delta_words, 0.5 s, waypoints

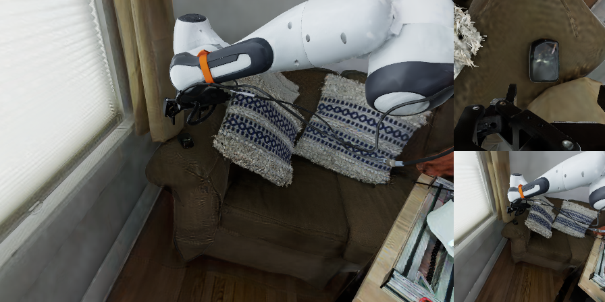R -119 417 718, -12 97 22, -89 -1 -45, 84. Camera 932, 4 60 80, 100 -6 0

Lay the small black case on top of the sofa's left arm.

R right 15 up 5 near 6 tipnear 1 ccw 1 tipright 1
